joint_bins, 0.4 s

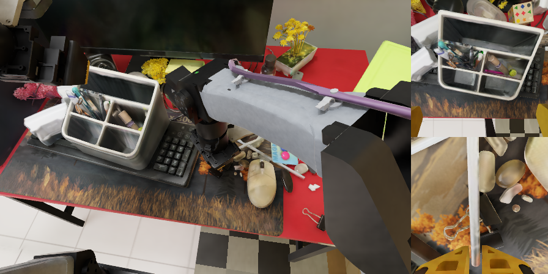R joints 48 124 99 -65 4 97, 285 48 45, 5 -5 -100, -75 -66 0, 6. L joints 14 78 97 -84 5 11, 273 300 296, 45 2 -89, 3 -100 -1, 93. Camera 42 4 542, 51 14 -85, 16 -99 -7

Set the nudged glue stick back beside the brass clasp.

127 137 142 122 127 144 2 128 128 128 128 128 128 255
